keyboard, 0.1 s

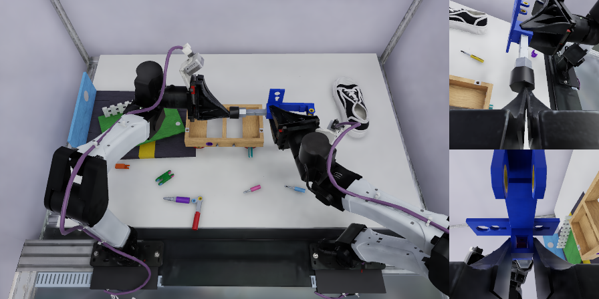R 115 687 483, -19 10 98, -3 99 -11, 24. L -13 679 486, 100 3 -3, -1 -40 -91, 0. Camera 955, -2 88 48, 100 2 0

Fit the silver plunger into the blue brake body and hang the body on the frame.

R> a1 x12 L> d2
